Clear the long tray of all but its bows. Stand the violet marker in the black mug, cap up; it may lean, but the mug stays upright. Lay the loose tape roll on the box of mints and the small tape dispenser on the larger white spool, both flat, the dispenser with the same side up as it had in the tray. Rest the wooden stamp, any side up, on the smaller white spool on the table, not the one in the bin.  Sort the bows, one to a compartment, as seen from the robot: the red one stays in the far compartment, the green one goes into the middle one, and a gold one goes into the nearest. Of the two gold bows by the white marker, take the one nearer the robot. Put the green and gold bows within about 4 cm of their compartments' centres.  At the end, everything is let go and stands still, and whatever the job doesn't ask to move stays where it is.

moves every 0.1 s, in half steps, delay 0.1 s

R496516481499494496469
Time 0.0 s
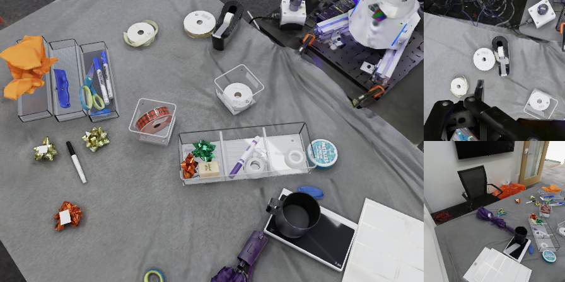C563 R533598446491596528580524444089e649541472

R495532461497486494469
R491550438493478491472
R485560424491472489482
R484564419490470487491
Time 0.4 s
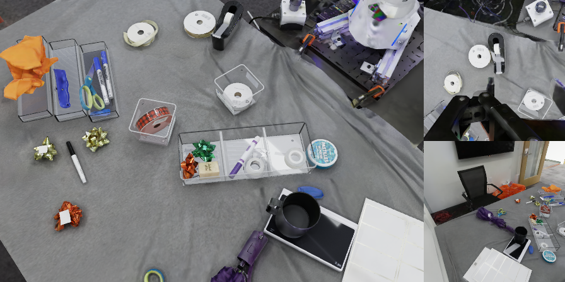C563 R533603440493596527584521450058e646540471

R485548442491478489500
R485548442491478491500
R484550438489476491500
R485558426487472488500
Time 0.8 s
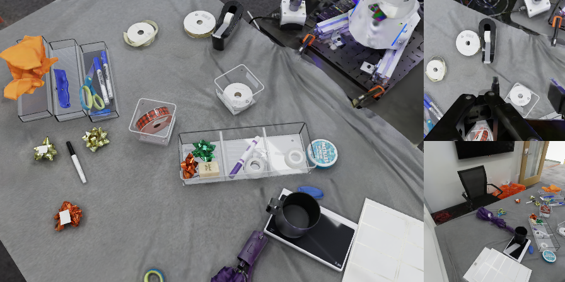C563 R531611431495597524590515460058e640538470

R487548440489478491500
R486550438489476491500
R484552434487474490500
R483558423485472490500
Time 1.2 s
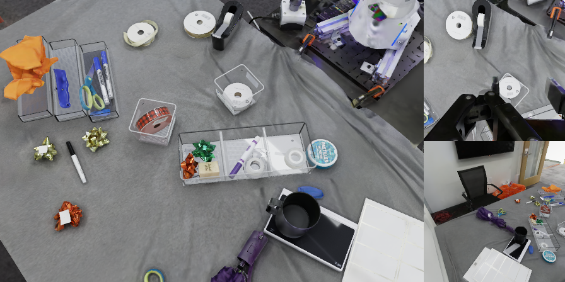C563 R530618422497598520595509470058e635536468

R488548438489478491500
R486550436489476491500
R484552432489474491500
R483558423487472490500
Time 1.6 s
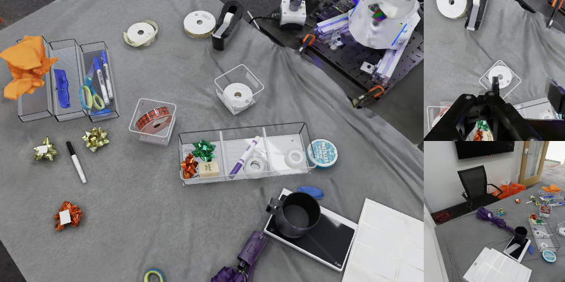C563 R529625414499599517598505480058e629534465

R485546440489478493500
R484550438489478493500
R482550433487474492500
R481556423485472492500
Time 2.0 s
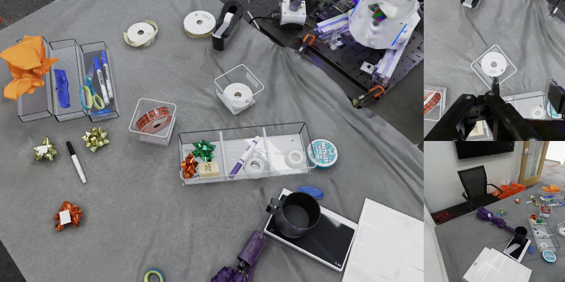C563 R528633405501599513600500491058e623533461

R482544437489478493500
R480546435489478493500
R478548431489478495500
R475554422489476495500
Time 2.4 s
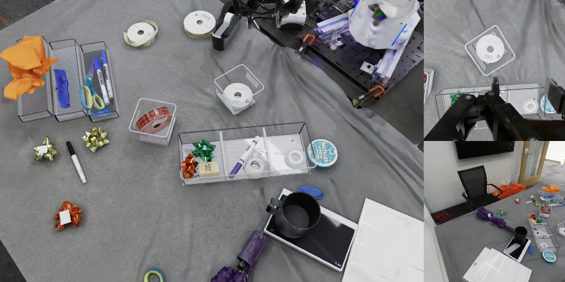C563 R527641396503600509600496503058e616532455

R478542437491480495500
R476546435491482495500
R474550432491480495500
R473556424488478497500
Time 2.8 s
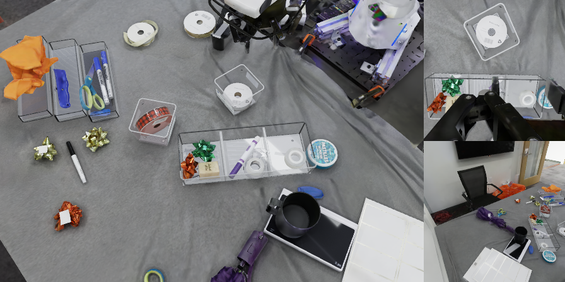C563 R526649385506600505599494514058e609532446

R475546439492482497500
R476550437492482497500
R476552433490480497500
R475560424488476497500
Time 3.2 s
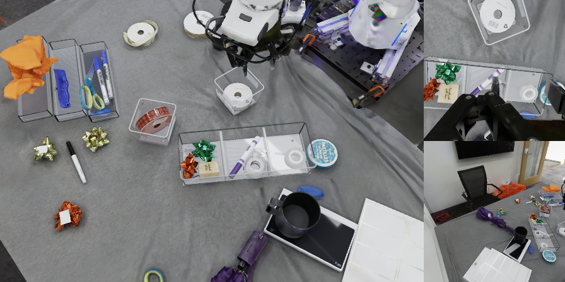C563 R525657377508600502597492523058e604533437

R477548439490480499500
R478554437490478499500
R478558433488476499500
R481564425486472498500
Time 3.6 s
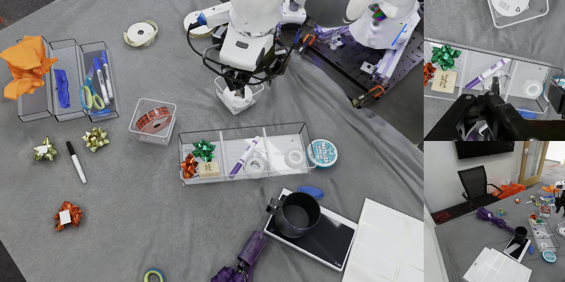C563 R524665369510600499594491533058e599536429

R482552437488478499500
R481558439488476499500
R482564437484472498500
R482566437482470498500
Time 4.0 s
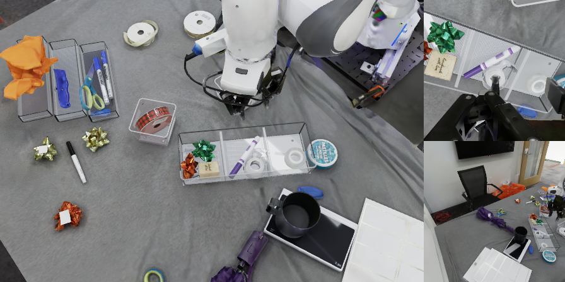C563 R524674361512599495589492545058e594540420

R482552453486476498500
R481548461488478501500
R482542466486478500500
R486538466486478500500
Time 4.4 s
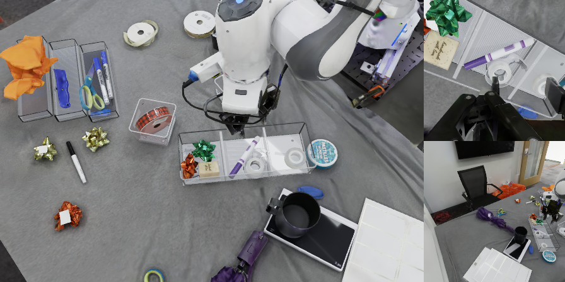C563 R523683355514599491583493556058e589544414

R488534468486480500500
R487530472488484501500
R487520476490488501500
R486516480490490501500
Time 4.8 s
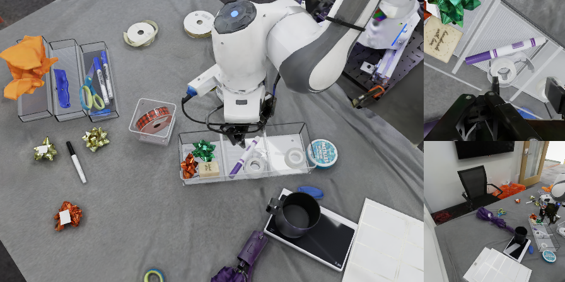C563 R524687353516598489578494562058e587546412

R488512482490490503500
R488514482490490503500
R490516483490488503500
R490516483490488501500
